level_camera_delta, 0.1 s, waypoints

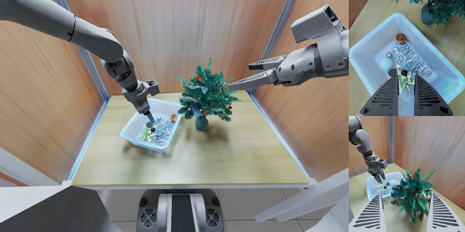R 214 228 406, -52 57 63, 69 -14 71, 119. L -127 522 510, 16 96 21, 53 10 -84, 42. Base. Head 0 45. Camera 679, -1 70 71, 100 1 0

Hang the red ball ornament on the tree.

R501500500501501501500 L494513500500500500502 B499501500 E500499
